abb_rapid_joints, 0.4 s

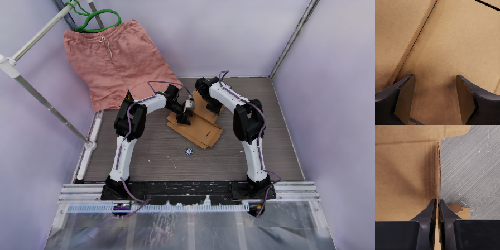R joints 27 129 110 -72 33 65, 404 -171 78, 24 -49 -84, -64 -73 24, 1. L joints -25 136 99 -32 54 63, 399 -18 23, -16 -83 -54, -98 17 2, 55. Camera -116 -7 855, 49 1 -87, -1 -100 -1
T_ROB_R: MoveAbsJ [27.1,129.2,110.3,-72.1,33.1,64.7], vmax, fine, tool0;
T_ROB_R: g_MoveTo 1.2;
T_ROB_L: MoveAbsJ [-25.5,135.9,99.2,-32.0,54.3,62.7], vmax, fine, tool0;
T_ROB_L: g_MoveTo 55.1;

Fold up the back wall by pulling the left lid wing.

T_ROB_R: MoveAbsJ [27.1,129.9,110.7,-72.4,33.3,65.2], vmax, fine, tool0;
T_ROB_R: g_MoveTo 0.0;
T_ROB_L: MoveAbsJ [-24.1,133.4,99.1,-36.8,52.8,65.4], vmax, fine, tool0;
T_ROB_L: g_MoveTo 54.8;
